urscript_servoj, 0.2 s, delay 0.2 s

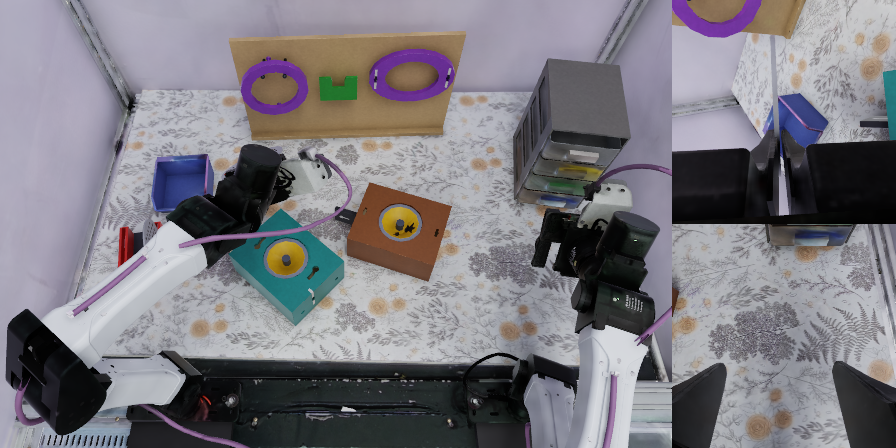R joints -21 38 41 -38 -11 -7, 228 -360 201, 82 -11 -56, -13 -99 -1, 79. L joints -37 72 62 -24 -26 47, 343 173 260, 86 -10 -50, -49 -39 -78, 3. Camera -173 12 972, 50 2 -87, 1 -100 -2
servoj([-0.3651, 0.6658, 0.7174, -0.6619, -0.1873, -0.1201]) # right
rq_move(24) # right
servoj([-0.6536, 1.2498, 1.0766, -0.4214, -0.4568, 0.8259]) # left
rq_move(246) # left

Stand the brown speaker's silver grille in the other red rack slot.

rq_move(23) # right
servoj([-0.2272, 1.2513, 1.3022, -0.8831, -0.1830, 0.5535]) # left
rq_move(255) # left
